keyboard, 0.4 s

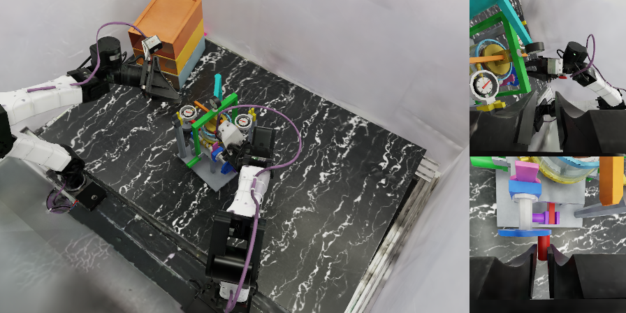R 23 977 584, -38 69 62, 69 -23 68, 15. L -150 807 690, 99 11 -7, 7 -92 -39, 26. Camera 1105, 1 85 53, 100 -1 0

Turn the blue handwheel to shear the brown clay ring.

R> a3 f15 s3 x7
